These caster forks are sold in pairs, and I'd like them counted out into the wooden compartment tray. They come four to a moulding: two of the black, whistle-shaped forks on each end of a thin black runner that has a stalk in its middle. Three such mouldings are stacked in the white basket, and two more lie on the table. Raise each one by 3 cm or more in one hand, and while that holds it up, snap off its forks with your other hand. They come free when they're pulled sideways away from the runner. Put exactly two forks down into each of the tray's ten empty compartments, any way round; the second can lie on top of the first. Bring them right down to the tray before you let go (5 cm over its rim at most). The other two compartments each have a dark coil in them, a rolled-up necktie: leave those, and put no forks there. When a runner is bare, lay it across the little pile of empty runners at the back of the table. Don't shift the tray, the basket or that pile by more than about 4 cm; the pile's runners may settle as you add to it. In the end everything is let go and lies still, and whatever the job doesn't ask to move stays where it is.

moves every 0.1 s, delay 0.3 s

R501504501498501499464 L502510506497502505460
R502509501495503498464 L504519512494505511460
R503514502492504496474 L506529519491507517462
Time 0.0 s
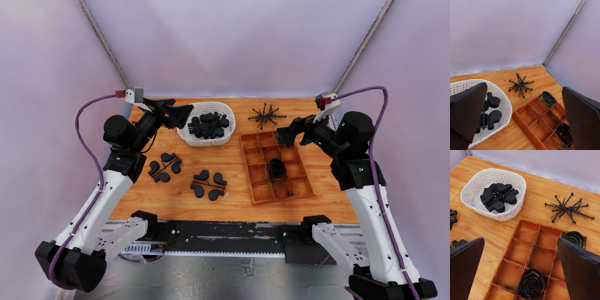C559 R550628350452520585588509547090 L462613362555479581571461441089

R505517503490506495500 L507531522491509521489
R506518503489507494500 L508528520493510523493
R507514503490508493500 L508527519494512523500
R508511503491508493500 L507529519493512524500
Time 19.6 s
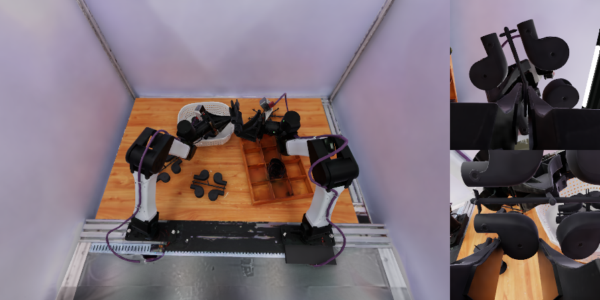C559 R510665371402492517513535593040 L503660384583478552471405506004

R500510493496496498490 L495498504
R501512491496496499490 L496498504
R502515489496496499490 L496498504
R502516488497496499490 L496498504
R502516487497496499490 L495498504
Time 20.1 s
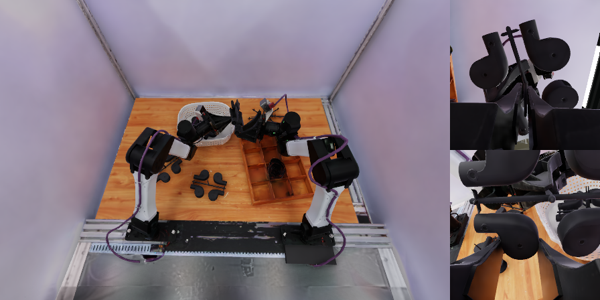C559 R510666370402493517514535593040 L503660384583478551471405507004

R501515487497495499490 L494498505
R500511489498495499490 L494499505
R499501502 L503504494501504502497
R499499508502503501490 L513505484502509504497
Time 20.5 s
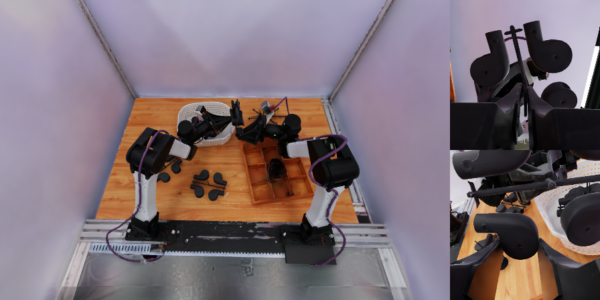C559 R511669367401494516512538592040 L502659386581477554469405507004

R499498510502504501490 L515505483502510504497
R499498511502505501490 L513505484502509504497
R499498511502505501490 L511505486502508503497
R499498510502504501490 L508504489502506503497
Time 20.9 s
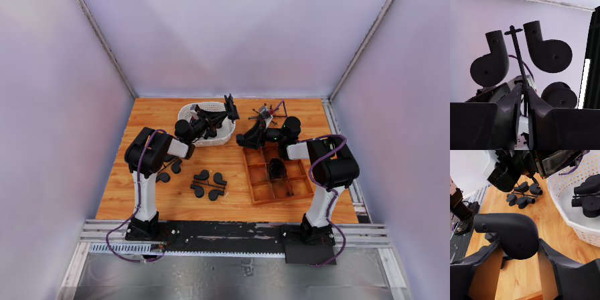C559 R512671363401496509507539592040 L498658390576476561466406505004

R499498509502503501490 L505504493501504503497
R499497507502502501490 L501503497
R499495505 L500503500
R500494503 L499502502
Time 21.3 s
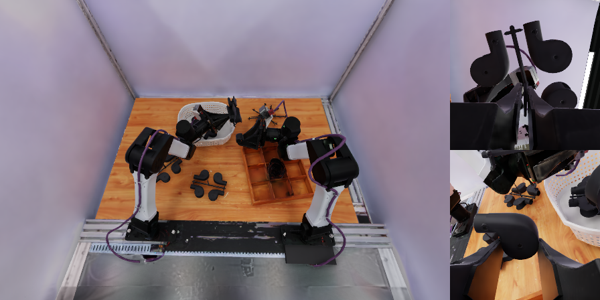C559 R512672364401496512509540591040 L501659386580477555468405506004

R500495501 L499502502
R500497500 L499501503
L499501502
L499501502
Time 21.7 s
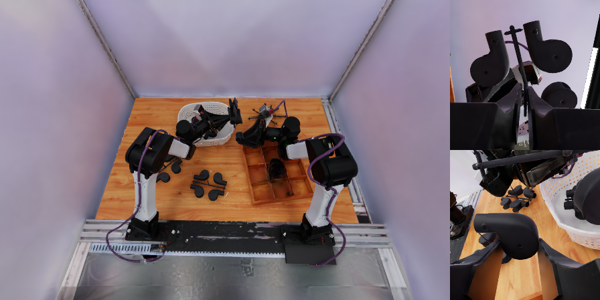C559 R511672366401495514511538592040 L501659385581477553469405505004

hold
hold
hold
hold
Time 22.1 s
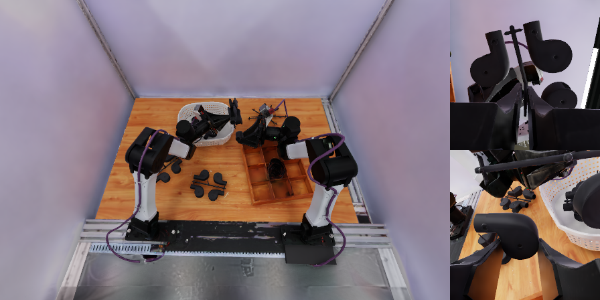C559 R511671366401494514511537592040 L501660386581477554470405506004

hold
hold
R511503499501499494490
R521506499502498489490
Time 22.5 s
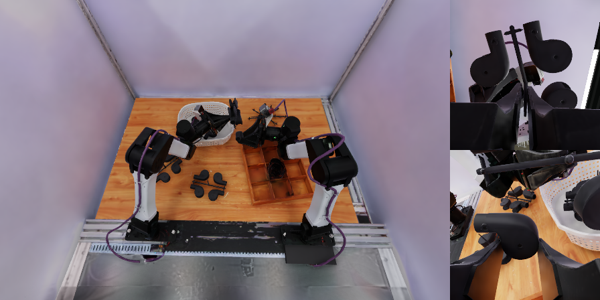C559 R511671366401494514510538592040 L501660386581478554470405507004

R535508499503497482490
R544506498505496478490
R548511493504494474490
R553521486501493471490
R560527481500492467490
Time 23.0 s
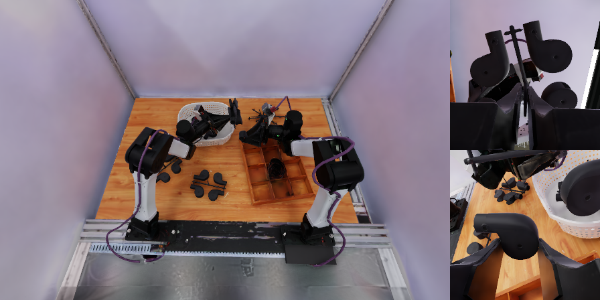C559 R517672369401503515515535592040 L501660386581478554470405507004

R569526478500492464490
R575527476500491461490
R565527472498491466490
R566531468495489465490
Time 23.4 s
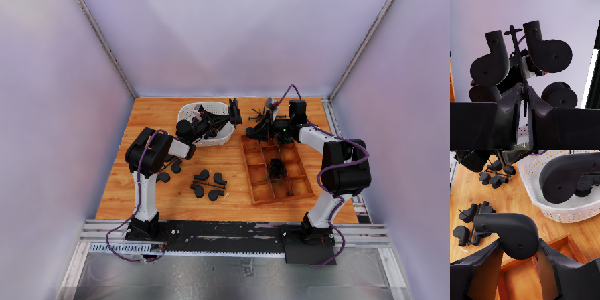C559 R525673373403518516520527594040 L501659386581478554470405506004

R566532465494488465490
R563531466494488466490
R542525468493490476490
R536524472494491479490
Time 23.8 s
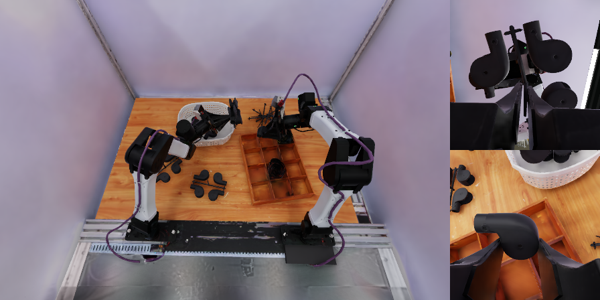C559 R540675375411542517526515596040 L501659386581478554470405506004

R536523479495492479490
R530518485496494484490
R534519489497495483490
R533521489497495484490
